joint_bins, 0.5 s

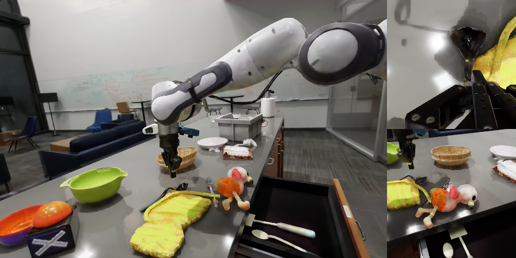R joints 30 45 4 -70 -3 114 -67, 631 404 86, -1 0 -100, -98 -19 1, 0. Camera -25 573 404, 90 -37 -21, -39 -92 -8

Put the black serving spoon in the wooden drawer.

132 151 132 164 127 107 125 79
